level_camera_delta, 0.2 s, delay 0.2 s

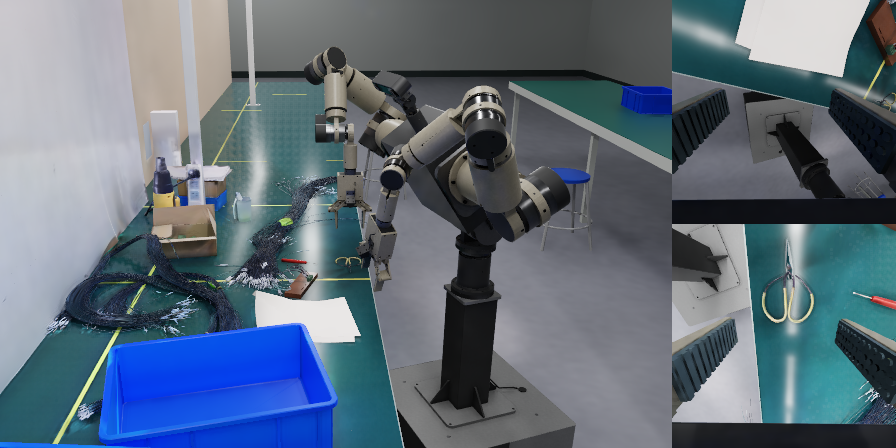R 45 740 1988, 0 100 -1, -100 0 -3, 76. L 89 696 1501, -12 94 32, -32 -34 88, 76. Base. Head 0 44. Camera 859, 0 34 94, 100 0 0

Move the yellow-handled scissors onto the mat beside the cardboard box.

R500500500500500500500 L500500500500500500500 B512501499
